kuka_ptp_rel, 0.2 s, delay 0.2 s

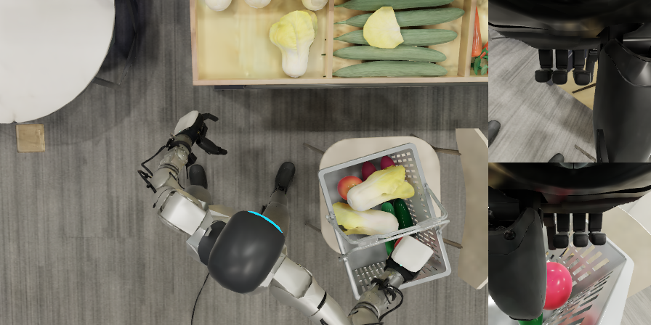R joints 20 -82 33 14 -22 12 -38, 166 -437 328, 12 2 -99, 99 2 12, 79, tips -60 61 185, -64 155 191, -53 90 120, -71 98 115, -89 105 108. L joints -5 22 -19 63 -4 -17 5, 154 192 154, 36 -70 -61, -59 -68 43, 107, tips -27 -42 191, -29 -165 198, -30 -90 129, -51 -94 125, -70 -101 123. Camera 232 105 1731, -7 -2 -100, 54 -84 -2

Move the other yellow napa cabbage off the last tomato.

R: PTP_REL {A1 -0.10, A2 -0.04, A3 0.33, A4 3.73, A5 -0.85, A6 -7.21, A7 -3.54}
R: GRIP(96.4)
